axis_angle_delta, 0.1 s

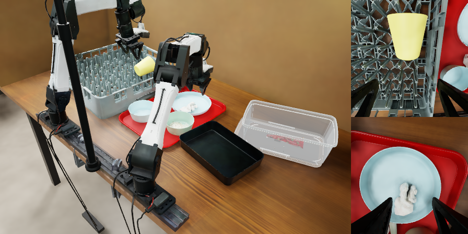R 489 -55 93, 20 6 -98, 14 -99 -3, 60. L 393 248 207, 16 -2 -99, -12 -99 0, 85. Camera -364 -705 711, 60 55 -58, 67 -74 0

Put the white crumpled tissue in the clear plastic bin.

right position: -0.3 1.2 -0.7; rotation: 0.16 0.43 0.89 2.2; gripper: 6.0
left position: 0.0 0.0 0.0; gripper: 8.6
